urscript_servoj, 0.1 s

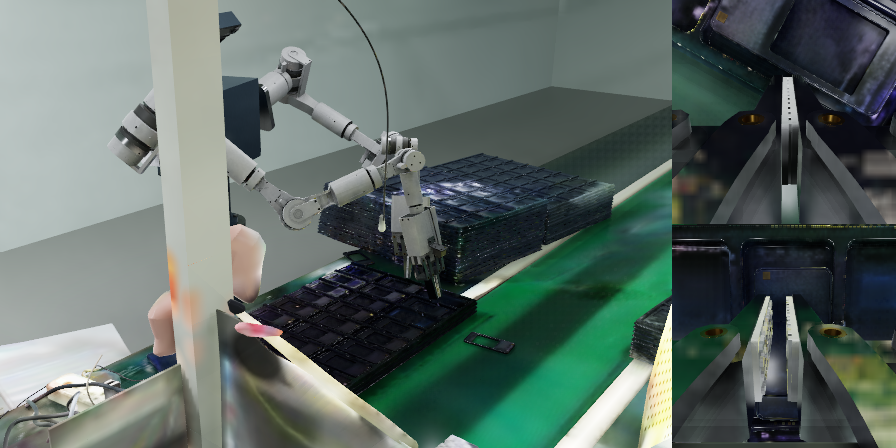R joints -34 99 81 -65 8 100 51, 592 -108 76, 27 -7 -96, -32 -95 -2, 7. L joints 21 92 -42 -70 -61 82 9, 489 34 53, 7 -31 -95, -98 -19 -1, 0. Camera 936 -1739 849, -32 88 -34, 94 34 0
servoj([-0.5934, 1.7361, 1.4210, -1.1263, 0.1349, 1.7486, 0.8912]) # right
rq_move(232) # right
servoj([0.3726, 1.6089, -0.7311, -1.2200, -1.0611, 1.4298, 0.1658]) # left
rq_move(255) # left

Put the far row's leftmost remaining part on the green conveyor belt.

servoj([-0.5623, 1.7297, 1.4023, -1.1150, 0.1985, 1.8241, 0.9231]) # right
rq_move(224) # right
